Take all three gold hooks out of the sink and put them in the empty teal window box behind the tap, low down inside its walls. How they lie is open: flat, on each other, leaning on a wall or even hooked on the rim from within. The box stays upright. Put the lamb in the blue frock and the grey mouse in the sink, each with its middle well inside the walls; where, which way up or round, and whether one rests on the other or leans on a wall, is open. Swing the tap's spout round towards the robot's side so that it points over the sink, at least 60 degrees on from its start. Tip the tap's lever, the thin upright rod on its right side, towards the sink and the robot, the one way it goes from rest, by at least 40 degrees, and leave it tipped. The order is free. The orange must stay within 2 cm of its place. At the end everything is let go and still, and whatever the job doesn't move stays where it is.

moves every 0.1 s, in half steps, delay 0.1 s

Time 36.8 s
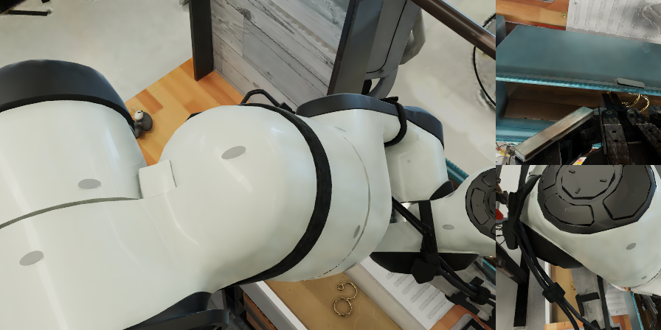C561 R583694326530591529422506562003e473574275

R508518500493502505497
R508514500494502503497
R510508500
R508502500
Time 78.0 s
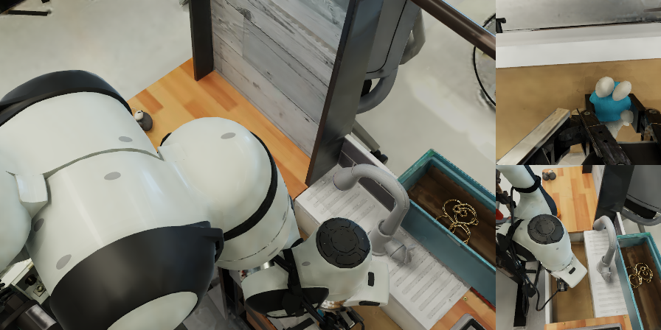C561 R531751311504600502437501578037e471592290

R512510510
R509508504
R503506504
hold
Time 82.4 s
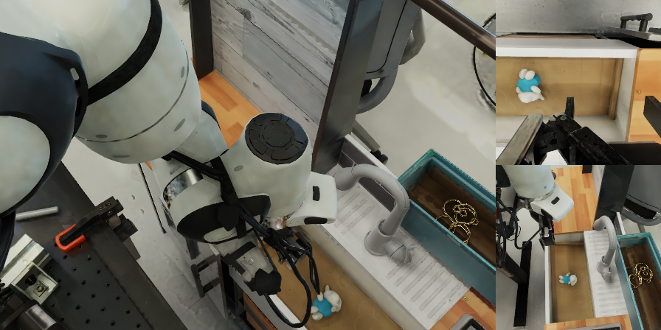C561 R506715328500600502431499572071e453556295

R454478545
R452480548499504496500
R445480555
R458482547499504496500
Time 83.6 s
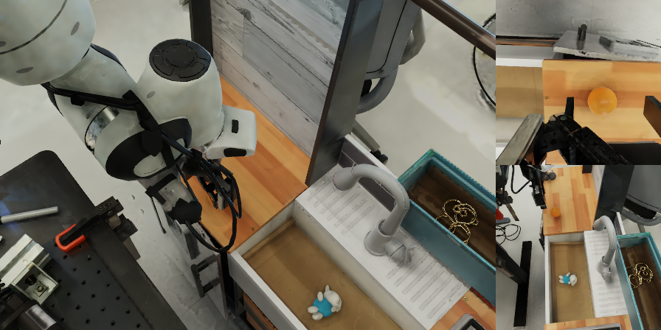C561 R477709351501600502429499571071e434550306

R464496566
R463498572500504500500
R458498581
R471500571
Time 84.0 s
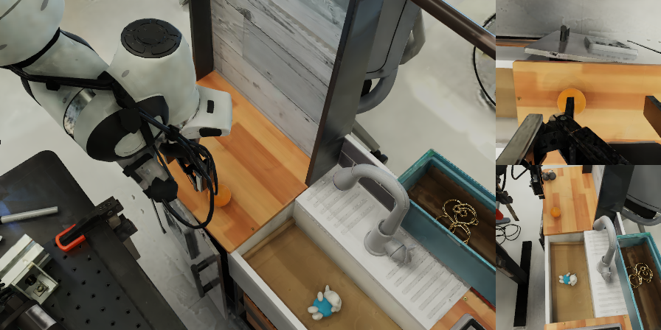C561 R469709359501600502429499570071e429550309

R467502573
R466506578498506500500
R459508585498506500500
R469512575
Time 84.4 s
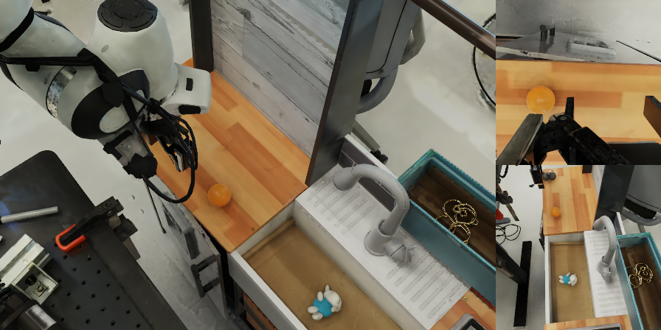C561 R461707367500600502428499570071e423550311

R468516577
R466518580
R459520587498504498500
R470520577
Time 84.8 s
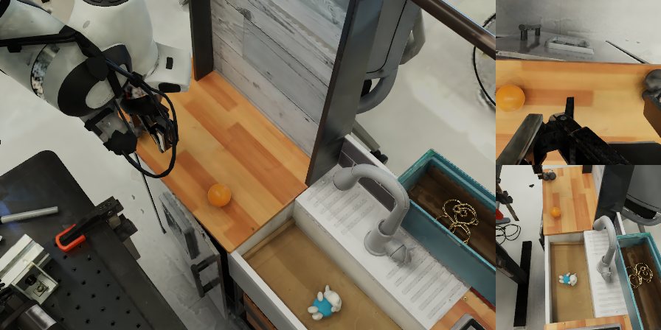C561 R454706375500600502428498570071e419551313

R469520575
R475520572
R477518570
R480518565
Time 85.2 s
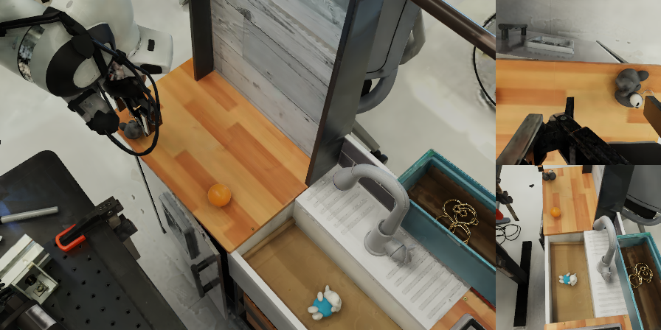C561 R446706384499600502428498570071e414553316

R486518558
R483520552
R482520546
R482520542498502498500
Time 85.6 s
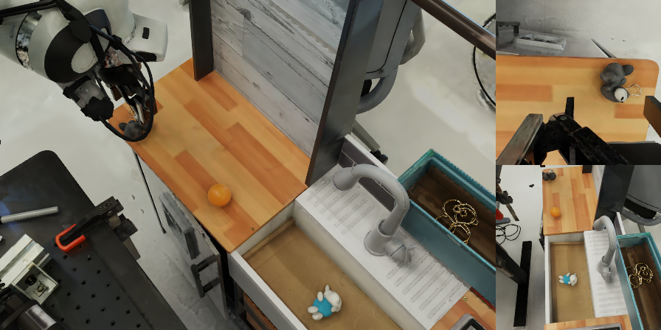C561 R444706390499600502429498570071e412555318

R479522541
R477522541
R475522541
R475522539
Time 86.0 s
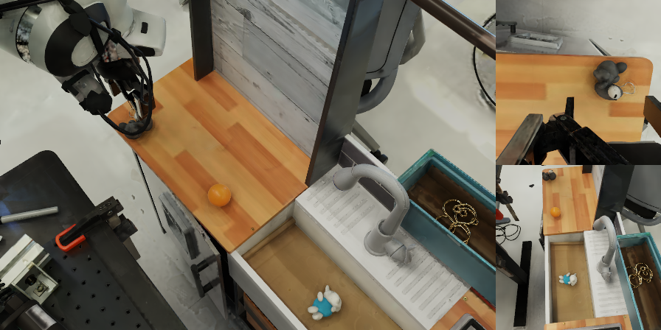C561 R443706392499600502429498570071e412556319

R476522535
R500500500500500500500
R500500500
hold
hold
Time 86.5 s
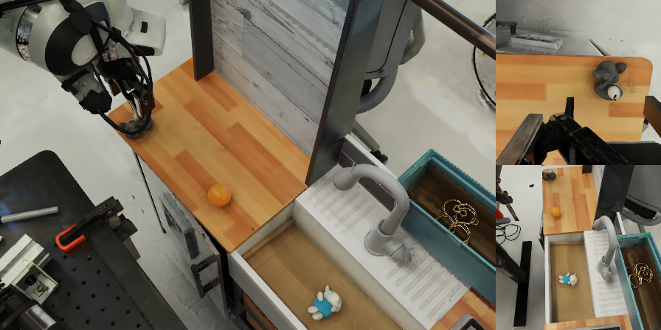C561 R443706392499600501429498570071e412556319

hold
R499500504
R499500504
R499500504
R499500504
R499500504
R499500504
R499500504
R496512511
R493526518
R492538524500500498500
R489552529
R488564533
R486576533
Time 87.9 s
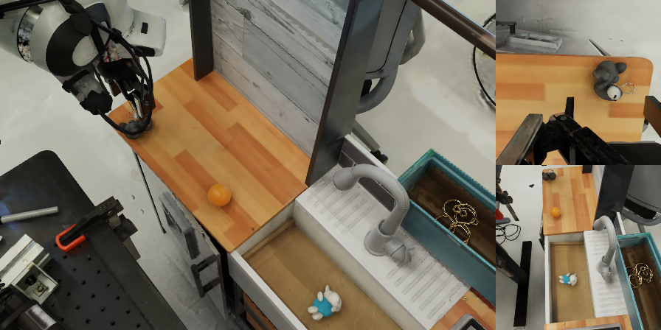C561 R443707392499600501429498570071e412557319

R487588529
R500500500500500500500
R500500500
R500492498
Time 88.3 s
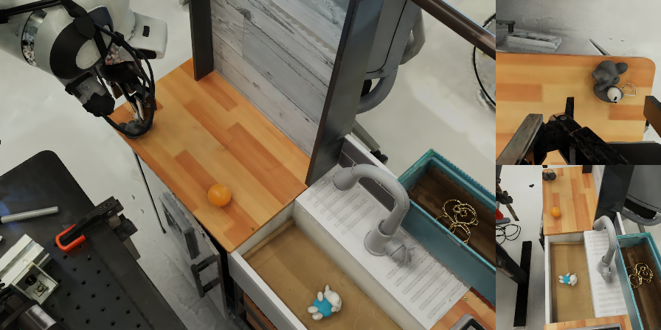C561 R443709393499600501429498570071e412559320

R500492498
R499496496
R501500494
R501500494
